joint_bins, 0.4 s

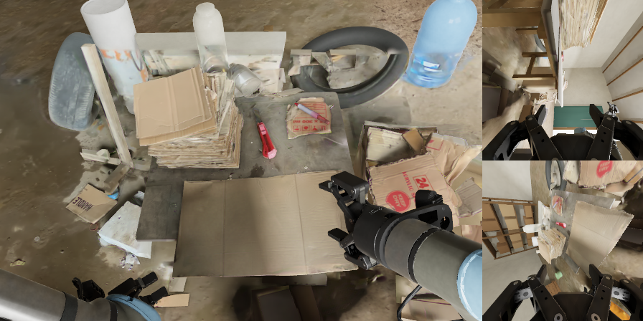R joints -19 -51 -149 -18 63 121, 354 -61 290, 66 49 -57, -55 -20 -81, 88. L joints -3 -124 -149 -86 51 89, 304 302 24, 61 -79 0, 0 0 100, 87. Camera 0 6 864, 62 13 -77, 8 -99 -10

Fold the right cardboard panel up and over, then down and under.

done
